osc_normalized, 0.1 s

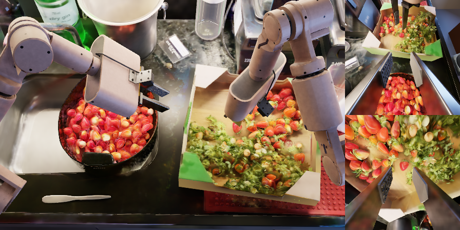R 480 -170 82, 0 1 -100, -72 70 0, 36. L 485 26 159, -3 -71 -71, -100 4 0, 32. Camera 66 18 896, 46 -2 -89, -4 -100 0

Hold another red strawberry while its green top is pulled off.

[0.002, -0.006, -0.004, -0.009, -0.005, -0.004, 0.11, -0.001, -0.009, 0.005, 0.000, 0.000, 0.000, 0.19]
